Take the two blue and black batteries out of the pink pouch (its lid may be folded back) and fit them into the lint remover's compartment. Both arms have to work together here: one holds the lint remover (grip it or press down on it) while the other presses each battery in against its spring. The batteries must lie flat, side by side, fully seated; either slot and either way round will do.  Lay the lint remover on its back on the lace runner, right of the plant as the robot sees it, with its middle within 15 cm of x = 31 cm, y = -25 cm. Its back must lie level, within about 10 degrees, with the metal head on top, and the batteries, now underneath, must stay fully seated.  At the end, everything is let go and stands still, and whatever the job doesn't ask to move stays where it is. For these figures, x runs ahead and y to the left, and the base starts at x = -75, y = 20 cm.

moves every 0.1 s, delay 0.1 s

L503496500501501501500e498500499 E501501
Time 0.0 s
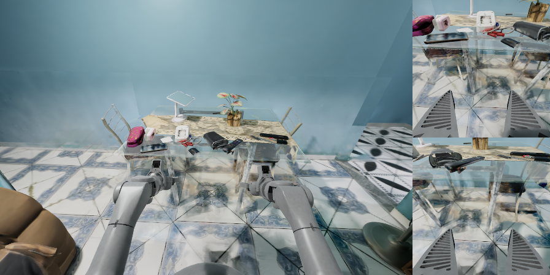C530 R562663408499565576600501500119e551602262 L452656413503561579600498497119e437602263 E500530

L511483499504503503500e493500495
L525468495507506505500e486500490
L542458487510509506500e480499484
L560456473510512505500e475498480
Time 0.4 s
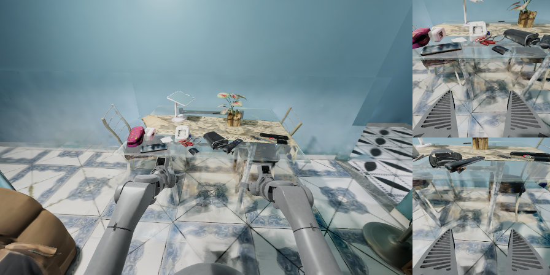C530 R562663408499565576600501500119e551602262 L461646412506556583600503491119e433602261 E500530

L576460454509514503500e473496477
L586468435507516501500e472495475
L588477419504517498500e472493474
L580485411500516496500e475492476
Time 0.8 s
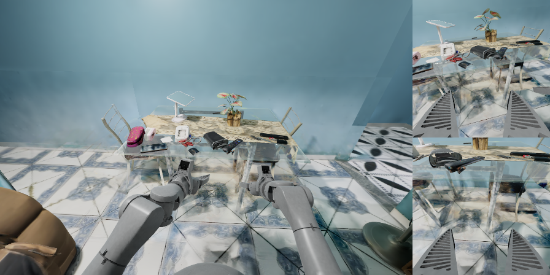C530 R562663408499565576600501500119e551602262 L494631391523546586595507471119e424600253 E500530

L567490413497514496500e479492480
L548494427497511496500e484493485
L527498453498507498500e489495489
L509500480e495498495
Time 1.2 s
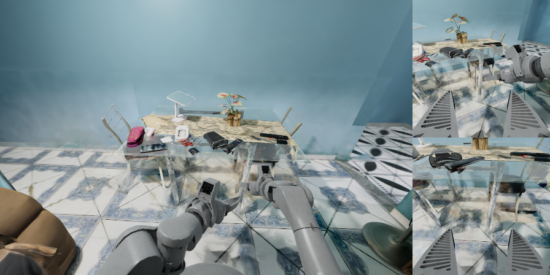C530 R562663408499565576600501500119e551602262 L519627360540546579589501454119e417598246 E500530

L502500495
hold
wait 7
R497495500499493496500
R495490499499486492500
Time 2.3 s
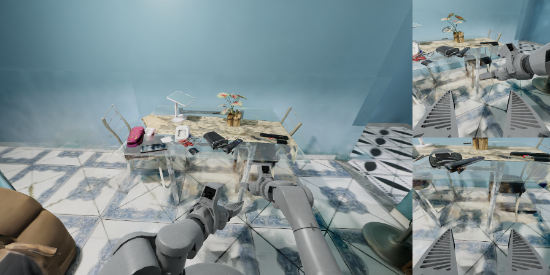C530 R561663408498566576600501501119e553602262 L520627357542547578588500453119e416597245 E500530

R497486500499483489500
R500486501499483489500
R500485502500483489500
R501485502500483489500
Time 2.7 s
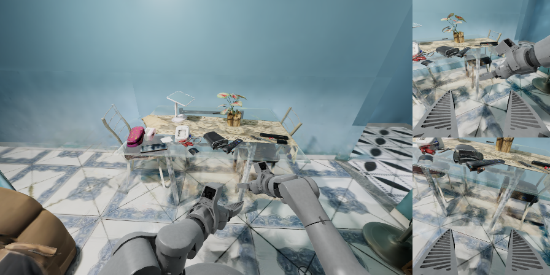C530 R558658407489568573596489525119e565603263 L520627357542547578588500453119e416597245 E500530

R500486501499483489500
R501485502499483489500
R501483502500483489500
R501483503501484489500
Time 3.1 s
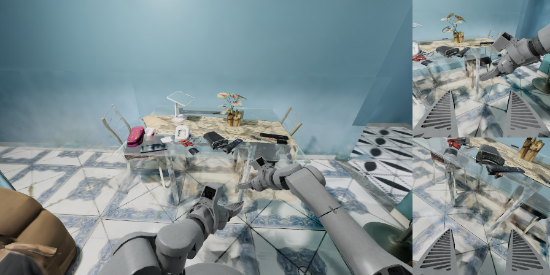C530 R555654406481571568585478548119e580599268 L520627357542547578588500453119e415597245 E500530

R499483504501483489495
R498482504500483489495
R500481504500483489500
R500481505500483489500
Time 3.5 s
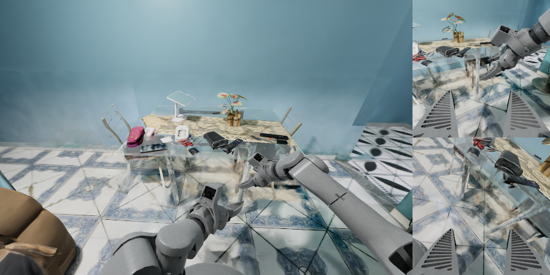C530 R552649405475575561567468567114e592593273 L520627357542547578588500453119e415597245 E500530

R500482505500483489500
R500482505501483489500
R500482505501483490500
R500482505500483490500
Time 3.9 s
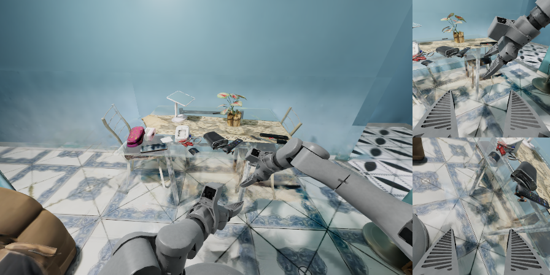C530 R550644405471579554543461581114e600585280 L520627357542547578588500453119e415597245 E500530

R500482505500484490500
R498481506501484490500
R497482504500483490500
R497482504500482490500
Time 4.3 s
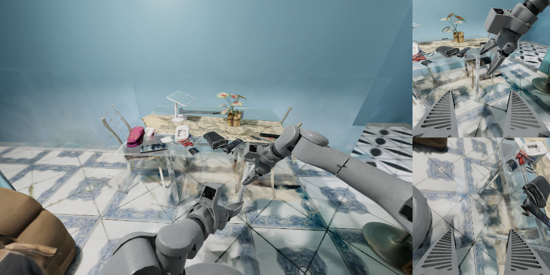C530 R548639404470584545517458589114e603577287 L520627357542547578588500453119e415597245 E500530

R498481505501483490500
R497482505500483490500
R496483504500483490495e501474522
R495481504500483490495e501472522
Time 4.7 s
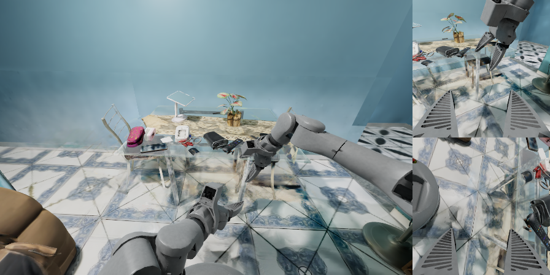C530 R546635404472589537489459591113e603570295 L520627357542547578588500453119e415597245 E500530

R497477506501483490500
R496479506501483490500
R494483503500482490500
R494483503499482490500e493472521
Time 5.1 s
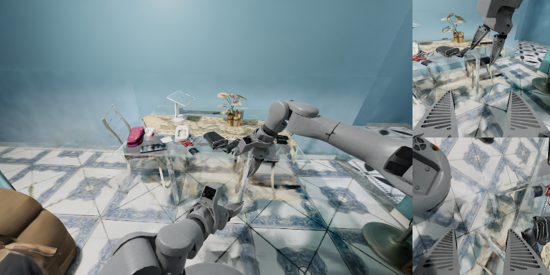C530 R544629404477593530462463585109e601561303 L520627357542547578588500453119e415597245 E500530

R494483503500482490500e493468521
R495475507501483491500
R494478504500483491500
R493483502499483491500
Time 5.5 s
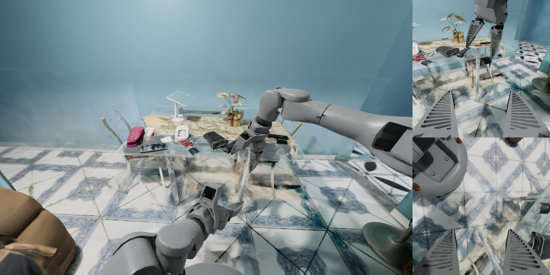C530 R542623403483596523437472573109e597552310 L520627357542547578588500453119e415597245 E500530

R493484502500482490500e484472518
R493482503500482490500e484467517
R494482506501490495500
R496487506501497499500
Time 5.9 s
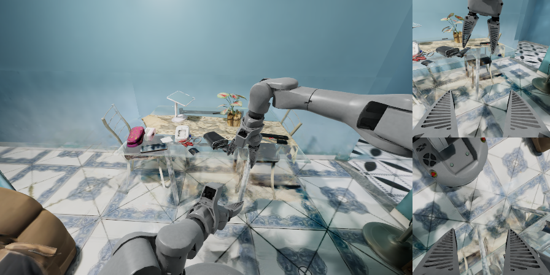C530 R540619403492598518420483557109e591543316 L520627357542547578588500453119e415597245 E500530

R499497501
hold
hold
hold
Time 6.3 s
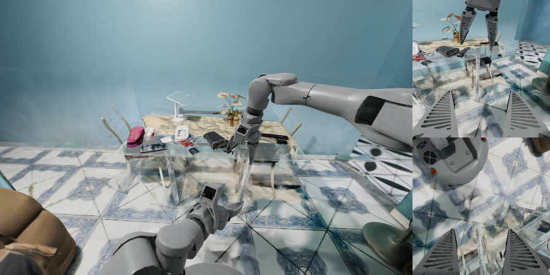C530 R540617404492598519419482556109e590541318 L520627357542547578588500453119e416597245 E500530

B505501504
B510502507
B515503509
B519504510
B521505511
B522505511
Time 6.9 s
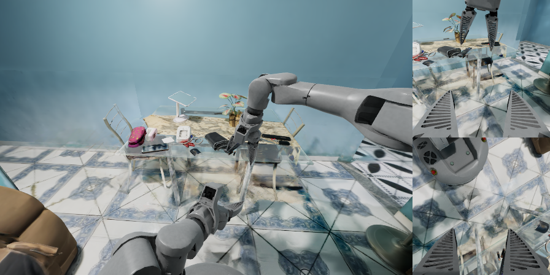C530 R539617404492598519419482555109e590541318 L520627358541547578588500453119e415597246 E500530

B522506511
B522506511
B522506511
B522506511
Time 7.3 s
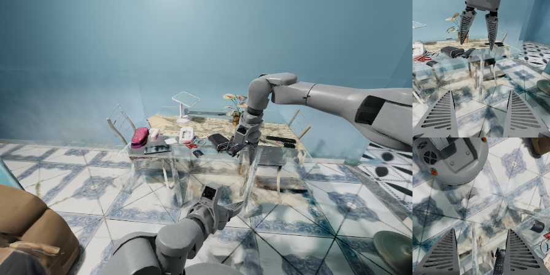C530 R539619407491598518418483554109e590543321 L520629360540547579589500454119e417600246 E500530

B522506511
B522506511
B522507511
B522507511
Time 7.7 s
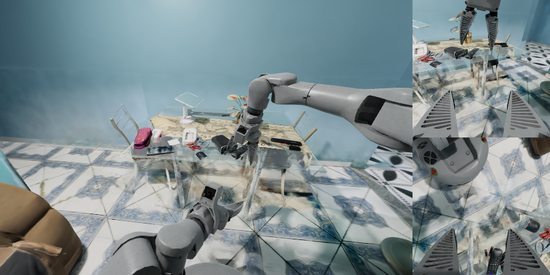C530 R538615406492598519418483555109e589539320 L519624359541547578588500453119e415595246 E500530

B522507511
B522506511
B522506511
B522506511
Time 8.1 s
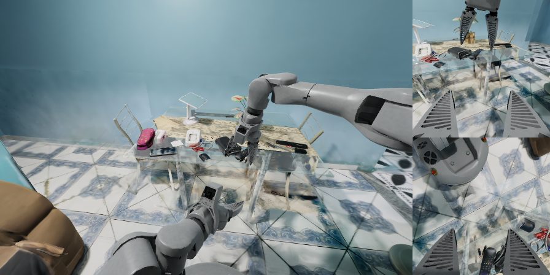C530 R540618405491598518418483554109e592541319 L521627358540547579589500454119e418598244 E500530

B522506511
B522506511
B522506510
B522506511
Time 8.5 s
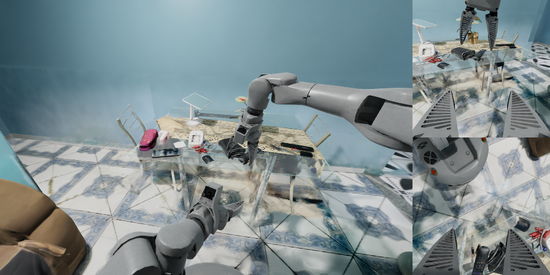C530 R539618408491598519418483555109e590542322 L520628362541547578589500454119e416598249 E500530

B522506511
B523507511
B523507511
B523507511
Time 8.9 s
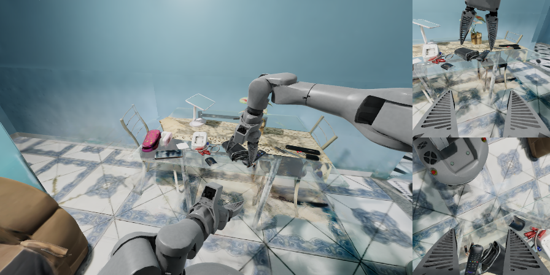C529 R539617407491598518418483555109e591541321 L520626360541547579589500454119e417597247 E500530

B523506511
B522506511
B522506511
B522506511
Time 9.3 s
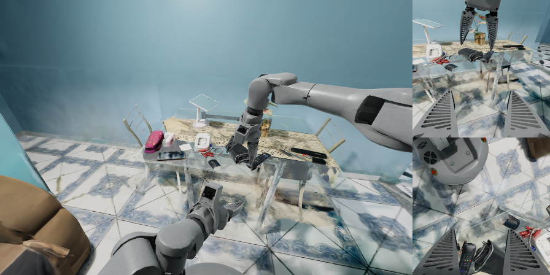C530 R539617406491598518418483554109e591541320 L520627359540547579589500454119e417598245 E500530

B522506511
B522506511
B523506511
B523506511
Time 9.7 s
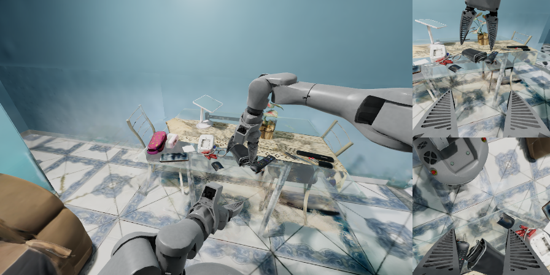C530 R537616407491598518418483555109e589540321 L518626361541547578589500454119e415596247 E500530

B523506511
B523506511
B522506511
B522506511
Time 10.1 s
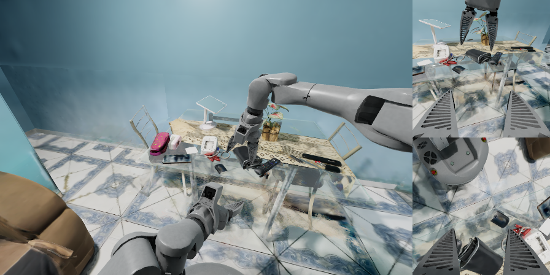C531 R535620408491598518418483555109e586544322 L516630361541547579589500454119e412600248 E500530

B522506510
B522506510
B522506511
B523506511
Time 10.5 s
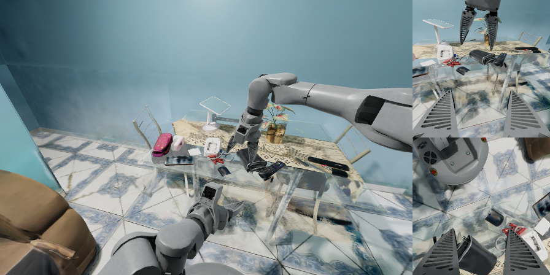C530 R538617403491598518418483554109e589541318 L519626357541547579589500454119e415597243 E500530

B523506511
B523506511
B523506511
B522506511
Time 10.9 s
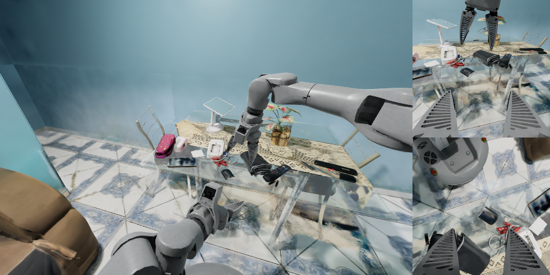C530 R538618407491598518418483555109e589542321 L519627360541547578589500454119e415598247 E500530

B522506511
B522506511
B523506511
B523506511
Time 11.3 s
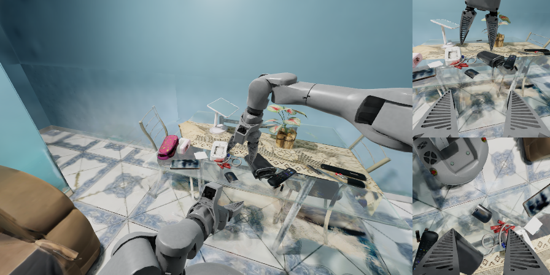C530 R537615406491598518418483554109e589539321 L518625359540547579589500454119e415596246 E500530

B523506511
B523506511
B523506511
B522506511
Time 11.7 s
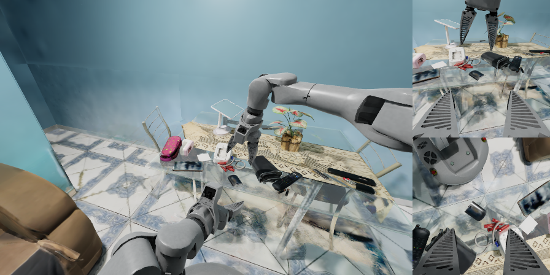C530 R538617405491598518418483554109e590540319 L519626358541547579589500454119e416597244 E500530

B522506511
B522506511
B523506511
B523505511
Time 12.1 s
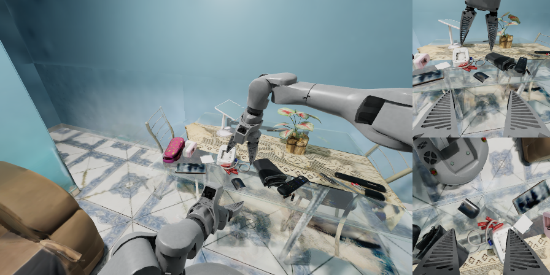C530 R540615402491598518417483553109e593539317 L522625355540547579589500455119e420595241 E500530

B523505511
B523505511
B523506511
B523506511
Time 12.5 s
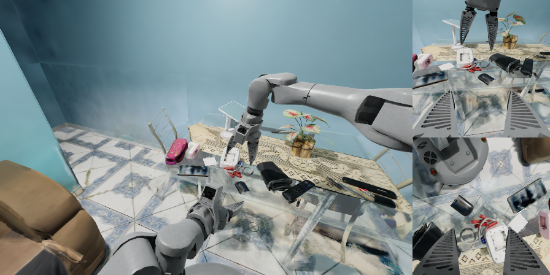C530 R540620403491598518418483555109e591544318 L521629357541547578589500454119e417600244 E500530

B523506511
B522506511
B522506511
B522506511
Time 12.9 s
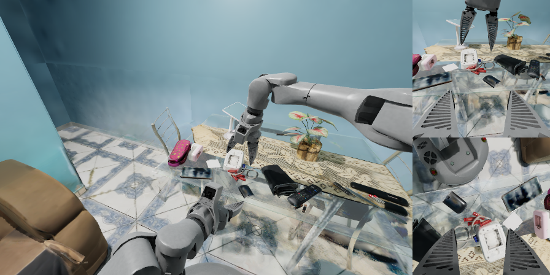C531 R542619406491598518418483554109e594542321 L523628359540547579589500454119e421599245 E500530

B522505510
B523505511
B523505511
B523505511
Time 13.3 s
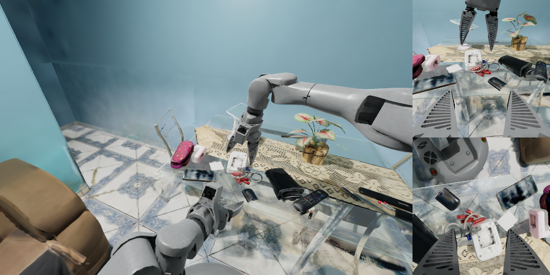C530 R538617406492598519418483555109e589541320 L519627360541547578588500453119e415597247 E500530

B523506511
B523506511
B523506511
B523506511
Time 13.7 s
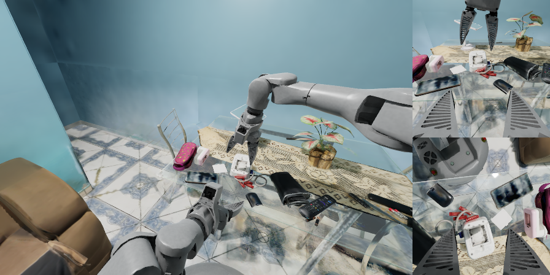C531 R539618405492598518418483555109e590542319 L520627358541547578589500453119e416598245 E500530

B523506511
B523505510
B523505511
B523505511
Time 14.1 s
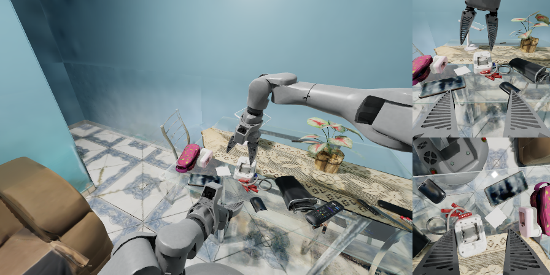C530 R540616405492598519419483555109e590540319 L520626359542547578588500453119e416597247 E500530

B523505511
B523506511
B522506511
B522506511
